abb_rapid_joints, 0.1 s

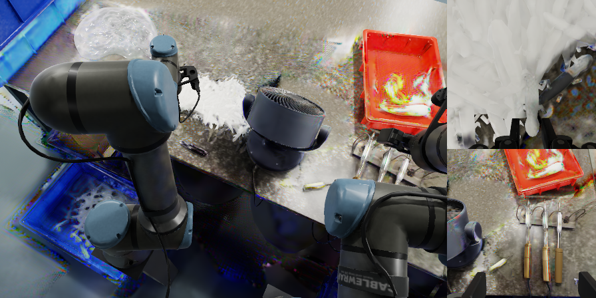R joints -72 -55 -111 -77 84 15, 379 -298 424, 48 3 -87, 3 -100 -1, 88. L joints -61 -104 -124 -42 92 75, 469 363 24, 0 0 -100, -72 -69 0, 24. Camera -69 -102 1022, 42 21 -88, 45 -89 0
T_ROB_R: MoveAbsJ [-72.0,-54.8,-111.0,-77.3,84.0,14.8], vmax, fine, tool0;
T_ROB_R: g_MoveTo 87.6;
T_ROB_L: MoveAbsJ [-61.0,-103.7,-124.2,-41.6,91.5,74.8], vmax, fine, tool0;
T_ROB_L: g_MoveTo 24.5;

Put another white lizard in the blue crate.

T_ROB_L: MoveAbsJ [-61.0,-104.3,-124.6,-40.8,91.5,74.8], vmax, fine, tool0;
T_ROB_L: g_MoveTo 0.0;
